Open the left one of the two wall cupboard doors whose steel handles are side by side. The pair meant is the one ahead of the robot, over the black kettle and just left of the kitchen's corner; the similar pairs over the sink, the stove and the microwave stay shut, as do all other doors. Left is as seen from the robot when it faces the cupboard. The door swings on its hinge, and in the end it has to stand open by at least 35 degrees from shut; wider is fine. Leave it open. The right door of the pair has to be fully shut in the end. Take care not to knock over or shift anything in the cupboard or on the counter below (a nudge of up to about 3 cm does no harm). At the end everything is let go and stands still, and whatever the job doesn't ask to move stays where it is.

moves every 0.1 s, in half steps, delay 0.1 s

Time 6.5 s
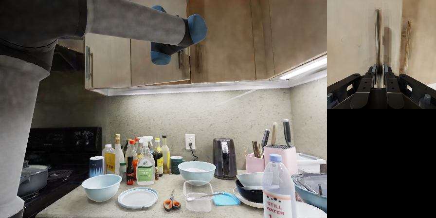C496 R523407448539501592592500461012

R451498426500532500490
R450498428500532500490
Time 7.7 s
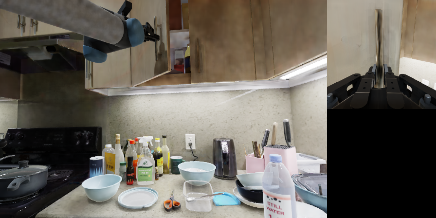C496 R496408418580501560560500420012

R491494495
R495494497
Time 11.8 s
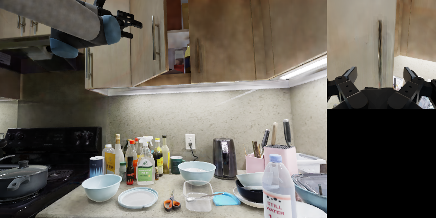C496 R477407405582500557557499418085

hold
hold
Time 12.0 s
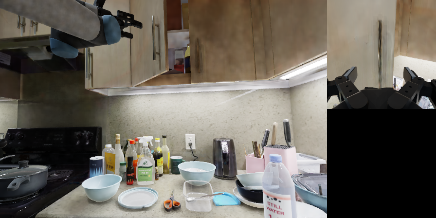C496 R477407405582500557557499418085

done
